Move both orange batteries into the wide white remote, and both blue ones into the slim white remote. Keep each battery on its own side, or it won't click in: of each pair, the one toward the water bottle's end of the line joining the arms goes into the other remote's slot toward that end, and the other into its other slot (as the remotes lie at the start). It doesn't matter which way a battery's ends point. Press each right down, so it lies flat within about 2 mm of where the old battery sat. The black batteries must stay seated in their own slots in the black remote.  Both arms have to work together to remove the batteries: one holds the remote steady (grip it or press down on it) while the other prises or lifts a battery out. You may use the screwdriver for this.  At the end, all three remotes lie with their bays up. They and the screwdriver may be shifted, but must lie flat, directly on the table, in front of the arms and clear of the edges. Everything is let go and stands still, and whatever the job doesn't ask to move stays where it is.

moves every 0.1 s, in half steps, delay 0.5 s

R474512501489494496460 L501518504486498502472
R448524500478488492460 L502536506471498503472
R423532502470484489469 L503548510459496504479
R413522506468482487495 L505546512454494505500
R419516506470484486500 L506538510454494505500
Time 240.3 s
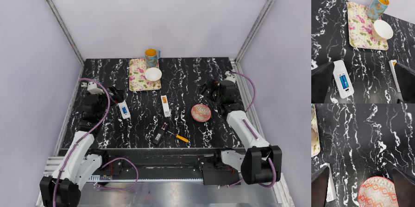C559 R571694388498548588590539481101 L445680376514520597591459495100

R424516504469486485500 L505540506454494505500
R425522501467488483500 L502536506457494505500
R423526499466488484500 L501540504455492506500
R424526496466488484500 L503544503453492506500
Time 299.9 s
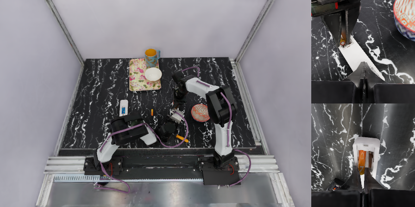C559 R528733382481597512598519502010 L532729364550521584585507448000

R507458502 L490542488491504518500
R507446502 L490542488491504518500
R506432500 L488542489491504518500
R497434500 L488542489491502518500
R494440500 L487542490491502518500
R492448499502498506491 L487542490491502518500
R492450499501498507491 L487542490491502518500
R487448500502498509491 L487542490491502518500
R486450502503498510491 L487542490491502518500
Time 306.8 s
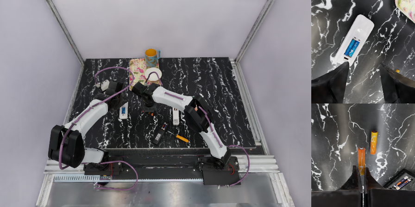C559 R488727369495596528600505502009 L448709377487580558577472557051

R490516506509500498492 L503452531521500498500
R491516505509500498492 L502452533521500498500
R495514504507500496492 L502454533520500499500
R497518500507500496492 L500458528519500497500
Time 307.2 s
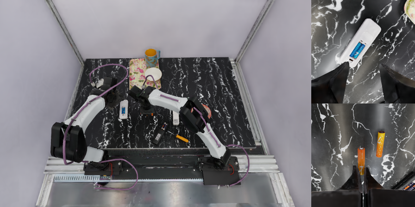C559 R486731368498596529600502501009 L444709377487584552574473562051

R499518498507500496492 L502468521516500500500
R500514500506500498492 L499484511508500501500
R498512501506498498492 L500496506
R495508504506498498492
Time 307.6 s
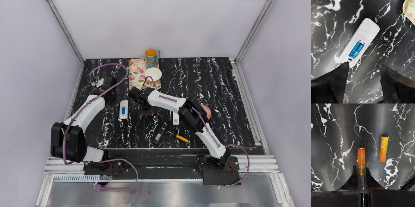C559 R485733369498595530600502500009 L444708378488584553574471561051

R497508503506498498492
R498506501505498496492 L499504498
R500504500505498496492 L499506498
R500504500505498496492 L499504498
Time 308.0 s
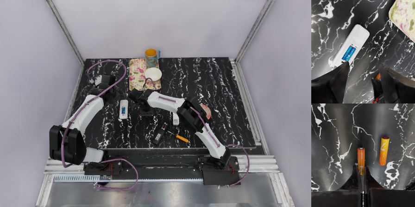C559 R485736368499595530600502500009 L445703381489580559573466559051

R502504499505498496492 L500504500
R502504499505498496492 L502504499
R502504499 L502506499
R502504499 L500506497
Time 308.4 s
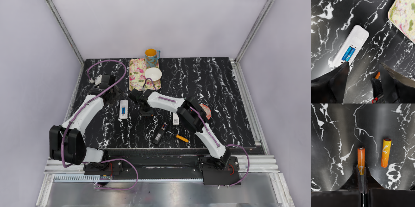C559 R484736369498595531600502500009 L445703381489579560573466559051

L499504498
L499504498
hold
hold
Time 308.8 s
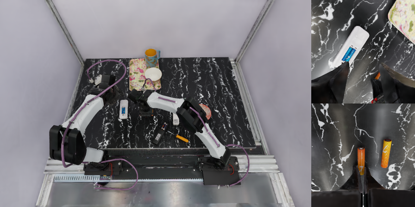C559 R484736369498595533600502500009 L444703381488579560573466559051

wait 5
R502502499499500498514 L502506496495494497500
R502500499499500498511 L503510497490488495500
R502494499499500498510 L503514497487482490500
R504486499 L502514496485478489500
R506466498 L499514493483476489500
R506444498 L501514489483476489500
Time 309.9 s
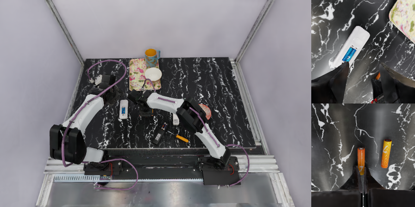C559 R484736369499594533600501500009 L444703381488580559573467559051

R502420499508488501500 L502516490483474489500
R491398505521476509500 L502518487481474487500
R481394506530466514481 L501518486481474487500
R472384508538460520481 L502516487481474487500
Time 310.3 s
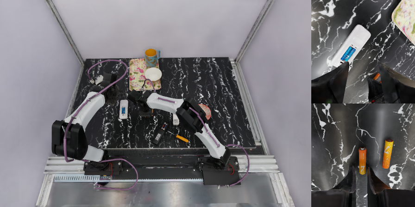C559 R484737369499594533600501501020 L445705382487583554569468565051

R455386515543458523489 L501516486481474487500
R446400520546458527500 L501516486480474486500
R443416522545458525500 L501518486478474487500
R442424521545458525500 L503518485477474485500
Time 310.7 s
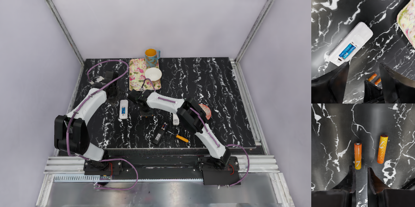C559 R486734367501595533600497506016 L445707382486587547560470574051

R437422525546456527500 L503518485477474485500
R431416524547456531500 L503518482479474484500
R427408525548456532500 L502518480479472484500
R424406525548456535500 L502518480477472485500
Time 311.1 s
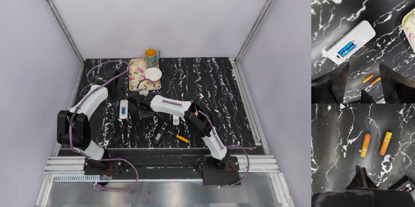C559 R484727365488589543596500527000 L446709383485591540551473582051

R422404522548456535500 L503518482477472485500
R422404519547454537500 L503520482477474485500
R418402514545454538500 L503520479477474485500
R415400511545452538500 L505520478477474485500
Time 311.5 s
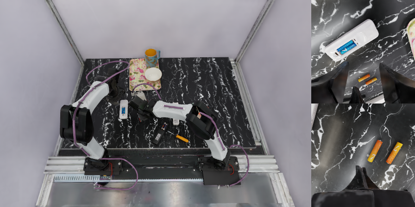C559 R480728365475583550588498547000 L446712383485594531541477588051

R414396510544450539500 L506518479477474485500
R414396507544450539500 L504518481477472485500
R414396507544448539500 L504518481476472487500
R416398506544448539500 L503520479474472485500
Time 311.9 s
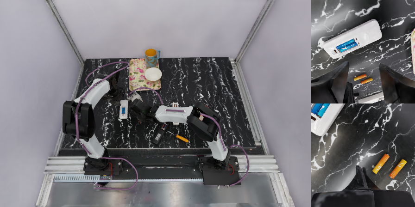C559 R475728366461573556577493563000 L446714383487597522530482594051

R416404506545448538500 L505520478474472485500
R419414506544448536500 L505522475474472485500
R421428506543450535500 L505522475474472485500
R427446507541450530500 L505522475474474485500
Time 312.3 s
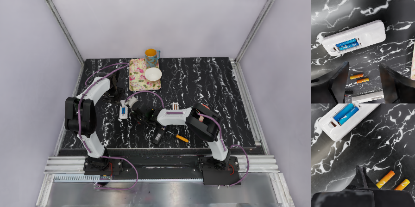C559 R469727366444562555563488577000 L447717383490598515520488597051

R434460506540452529500 L503520476476476487500
R439460505536456527500 L503518476480478488500
R445454510532462528500 L505514478481482490500
R452448512528468526500 L505508478485486492500
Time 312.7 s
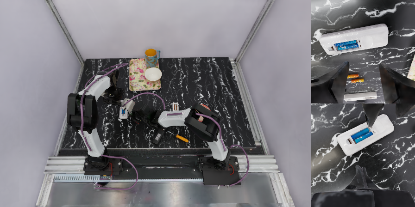C559 R461722366427548549545480587000 L447720383494600506509494599051

R457442511523474527500 L503504476486490493500
R458440512522478526500 L502500477488492495500
R458440512520480527500 L502500477488492495500
R459442514519482526500 L501500476489492496500
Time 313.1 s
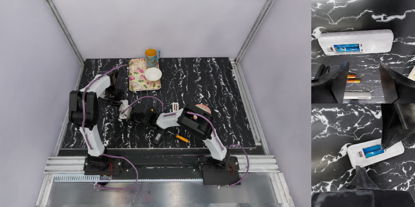C559 R454726365416539538528470591000 L447724383498600500500500600051

R460438515516484525500 L499500477489492496500
R466436516514488522500 L500500479489494496500
R472438516511490519500 L500500482490496498500
R473438515510492518500 L501500489494498500500
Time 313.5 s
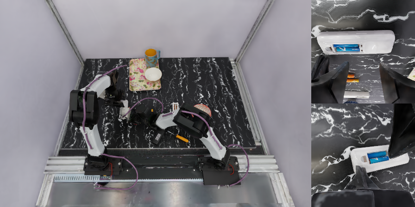C559 R452729364412535532519465592000 L448725383499600498498502600051

R475438516508494519500 L500502494
R475438516508494519500
R476442515507496518500
R482454510506498513500
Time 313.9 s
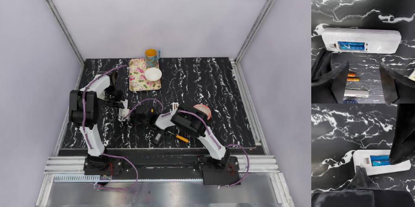C559 R450729364409531528515462591000 L448724382501600495495505600051

R491472502504498507500
R497488497
R500494497
R502496499
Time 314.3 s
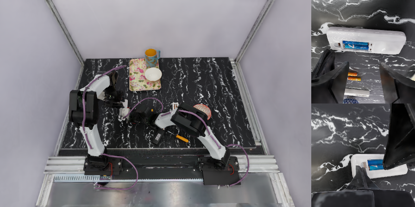C559 R448726365408527527515460591000 L448724380501600493494507600051

R502496499
R503496500
R503496500
R501496502
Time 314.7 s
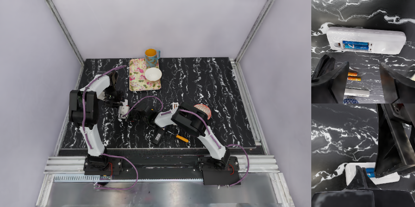C559 R446722366406523526515459590000 L448724380501600493494507600051

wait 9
R497512503500506500500 L496514498500506500500
R492528506500512500500 L492526499500512500500
R494536505498512501500 L492532499500512500500
R495544507498510501500 L494530502500510500500
R493550501498506501500 L494520505502506499500
R492558496 L495514507
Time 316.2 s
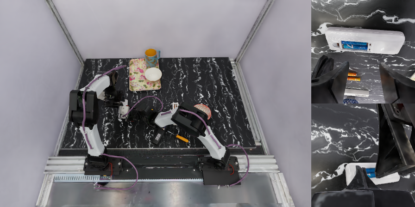C559 R446722366406523526515459590000 L448724381501600494494506600051

R494560492496502498500 L494510505
R495556491495502497500 L495510504
R495558488493500495500 L494512500500500500500
R497560487492500494500 L493512498498500501500
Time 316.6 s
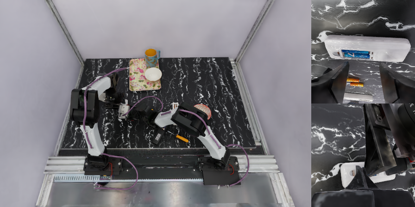C559 R447722369407521531520458589000 L447729380500600492499508600051

R500564487491500492500 L492514494
R500566487489500491500 L491516492495500504500
R501566486489500491500 L489518491493500504500
R501568486490500488500 L488520486491500505500
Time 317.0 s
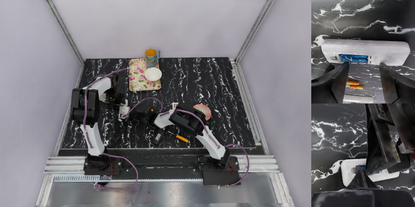C559 R447726369408522532520458589000 L447731381501600493500507600051

R503570485490500488500 L488522486491500505500
R503572485488500486500 L487524485491500505500
R503572485488500486500 L486524486491500505500
R503572485488500486500 L487524485491500505500
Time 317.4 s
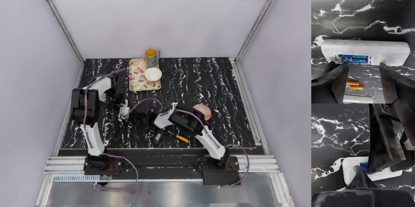C559 R447728369408524532520459589000 L447731381501600493500507600051

R504572483490500488500 L487524485491500505500
R504572483490500488500 L486524486491500505500
R507572484490500488500 L488524486491500505500
R510570484488500486500 L488524486491500505500
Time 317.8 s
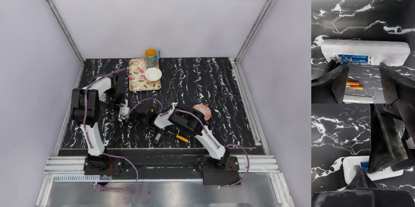C559 R447728369408524532520459589000 L447731381501600493500507600051

R514572483489500483500 L487524485491500505500
R514570483489500483500 L487524485491500505500
R517570483487500482500 L488524486491500505500
R518570485487500482500 L487524485491500505500
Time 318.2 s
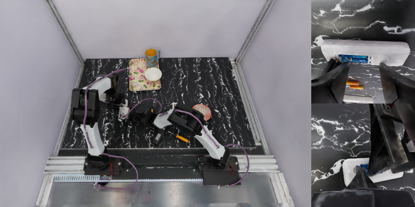C559 R446728369408523532520459589000 L447731381501600493500507600051

R518568485487500482500 L487524485491500505500
R518568485487500482500 L487524485491500505500
R518568485487500482500 L488524479494506505511
R518568485487500482500 L488526473497512505511
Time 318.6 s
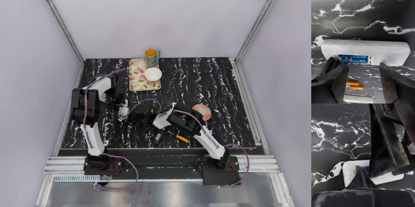C559 R445728369408521532521459589000 L447731381501600493500507600051

R518568485487500482500 L488526473498512504509
R520568486489500481500 L489528478500508506500
R521568488489500481500 L489528481502506506500
R521568488489500481500 L489528481505504506500
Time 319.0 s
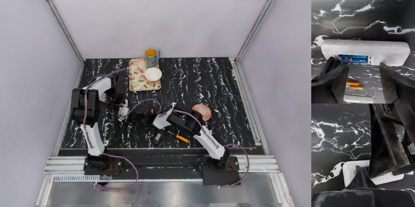C559 R445728369408521532522459589000 L447731380501600493500507600052

R522568489489500481500 L490528482508504506500
R522568489489500481500 L490528482508504506500
R523568491489500481500 L491522492508502506500
R523568491489500481500 L491514502508502504500
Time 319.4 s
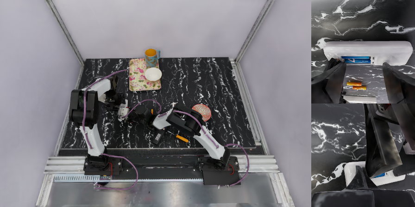C559 R445728368408521532522459589000 L447731379501600496503504600061

R523568491489500481500 L484518500502490506500
R523568491489500481500 L481522496501478507500
R523568491489500481500 L479524494501472507500
R523568491489500481500 L486524496501490507500
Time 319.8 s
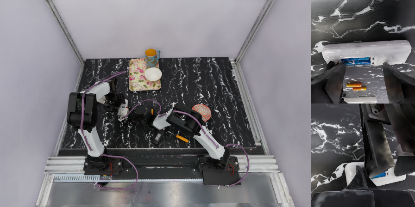C559 R445728368408521532521459589000 L447732379501600504503496600062

R523568491489500481500 L493524498498512507500
R525568492489500481500 L492524496496508508500
R525568492489500481500 L489524496496502508500
R525568492489500481500 L485524497496498508500
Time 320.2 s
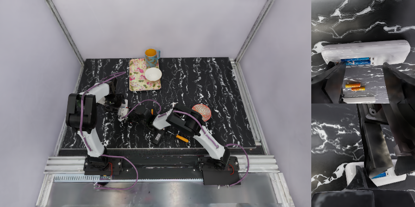C559 R445728368407521532521459589000 L447732379501600506500494600062

R525568492489500481500 L485524497496498508500
R525568492489500481500 L486524496496498508500
R525568492489500481500 L487524498496498508500
R525568492489500481500 L487524498496498508500
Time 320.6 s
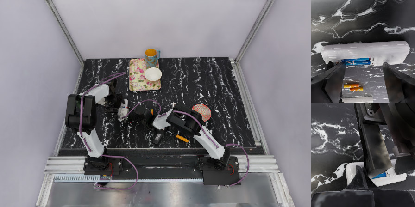C559 R445728368407521532521460589000 L446732379501600508499492600062

R525568492489500481500 L487522498496498508500
R525568492489500481500 L487522498496498508500
R525568492490500479500 L487524498496498508500
R525568492489500481500 L484530500492496509500
R523568493489500481500 L483534504489496509500
R523568493489500481500 L481538506488494510500
R525568492489500481500 L483536504489496512500
R525568492489500481500 L483534504493496511500
R525568492489500481500 L483534504491496511492
R525568492490500479500 L483532504489496509492
R525568492490500479500 L483530501482496510493
R525568492489500481500 L483530501477496509500
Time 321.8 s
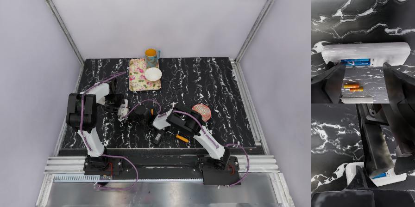C559 R445728368407521532521460589000 L446732379500600504499496600062

R525568492489500481500 L483528496468496509500
R525568492489500481500 L484528490464496507500
R525568492489500481500 L485528489463496505506
R525568492489500481500 L486528486463496505500
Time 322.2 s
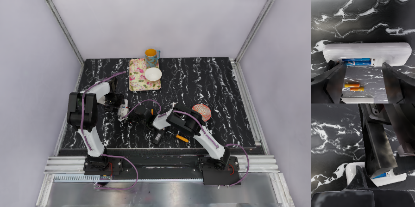C559 R445728368407521532521460589000 L446732379500600501499499600060

R525568492490500479500 L486530486471498506500
R525568492490500479500 L486532486480498507500
R525568492489500481500 L486534486487498506500
R525568492489500481500 L485536489490498506500
